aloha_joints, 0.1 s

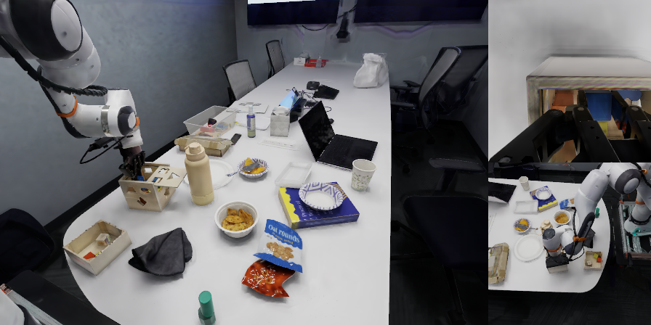R joints 15 39 13 -108 -7 146 108, 543 311 117, -5 8 -100, 97 23 -3, 28. Camera 27 -412 649, 76 37 -53, 41 -91 -4
[0.265, 0.679, 0.234, -1.891, -0.124, 2.550, 1.878, 0.32]

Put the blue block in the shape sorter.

[0.271, 0.714, 0.226, -1.881, -0.131, 2.602, 1.879, 0.00]
